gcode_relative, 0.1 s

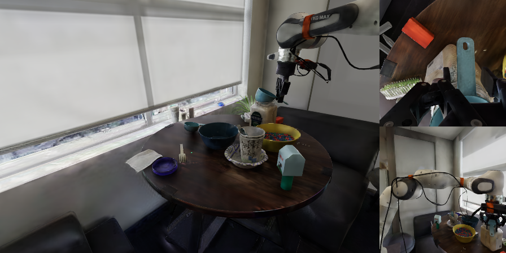R 641 -267 152, 7 6 -100, -56 83 1, 45. Camera 307 623 401, 68 -62 -39, -69 -72 -6

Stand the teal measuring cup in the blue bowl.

G91 G1 X-0.1 Y0.3 Z0.3 A0.1 B0.1 C-0.1 S46.2
